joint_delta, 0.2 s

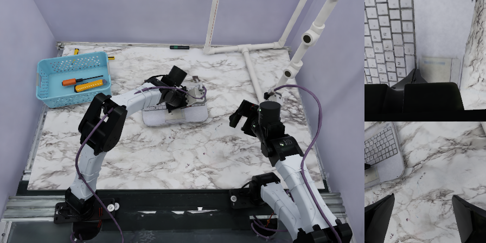R joints 7 37 32 -29 5 28, 242 -267 157, 82 2 -57, -21 -92 -34, 88. L joints -42 126 96 -28 13 45, 385 -49 42, 23 -50 -84, -97 -6 -24, 0. Camera -190 24 964, 48 -8 -87, -9 -100 4

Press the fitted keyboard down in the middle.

L507498502487495509500
